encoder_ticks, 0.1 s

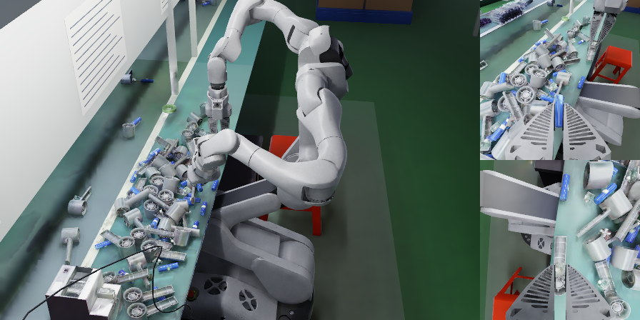R joints 24 -54 -117 -140 47 -70 39, 91 -163 89, -1 0 -100, 99 13 -1, 20. L joints 131 71 -47 -137 -41 49 -53, 102 206 146, 26 -56 -79, -91 -42 1, 16. Base. Camera -226 1626 1234, 11 -82 -56, -99 -13 0
2316,1434,715,449,2580,1255,2489,20,3539,2856,1514,487,1582,2602,1444,16,0,0,2048

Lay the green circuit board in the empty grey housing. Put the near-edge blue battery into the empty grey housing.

2313,1426,721,445,2597,1240,2467,14,3530,2868,1518,486,1574,2607,1446,9,0,0,2048
